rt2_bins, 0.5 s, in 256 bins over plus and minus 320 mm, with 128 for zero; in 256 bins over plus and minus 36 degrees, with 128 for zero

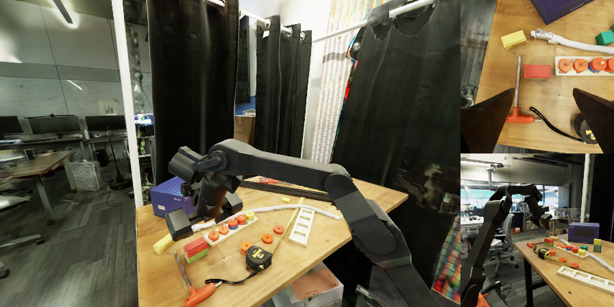R 452 225 128, 45 -1 -89, -1 -100 1, 80. Camera 97 392 429, 78 -58 -25, -60 -80 -3

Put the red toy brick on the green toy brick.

0 128 128 127 128 128 129 18
